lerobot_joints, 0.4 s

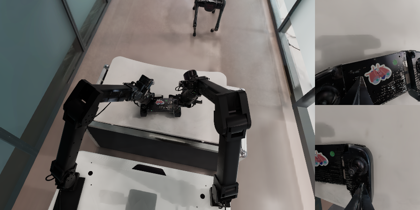R joints 15 121 84 -39 -12 17, 412 -134 58, 11 26 -96, 4 -96 -26, 0. L joints -32 127 83 -14 5 -33, 432 9 40, 37 -36 -86, -7 -93 36, 0. Camera -91 -45 904, 50 3 -86, 10 -100 3
{"right_j1.pos": 15.1, "right_j2.pos": 120.7, "right_j3.pos": 83.9, "right_j4.pos": -38.6, "right_j5.pos": -12.3, "right_j6.pos": 17.1, "right_grip.pos": 0, "left_j1.pos": -32.3, "left_j2.pos": 127.3, "left_j3.pos": 83.1, "left_j4.pos": -13.6, "left_j5.pos": 4.7, "left_j6.pos": -33.1, "left_grip.pos": 0}

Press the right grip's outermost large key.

{"right_j1.pos": 15.1, "right_j2.pos": 122.3, "right_j3.pos": 84.3, "right_j4.pos": -39.1, "right_j5.pos": -12.6, "right_j6.pos": 17.1, "right_grip.pos": 0, "left_j1.pos": -32.5, "left_j2.pos": 127.8, "left_j3.pos": 82.5, "left_j4.pos": -14.5, "left_j5.pos": 4.4, "left_j6.pos": -33.2, "left_grip.pos": 0}
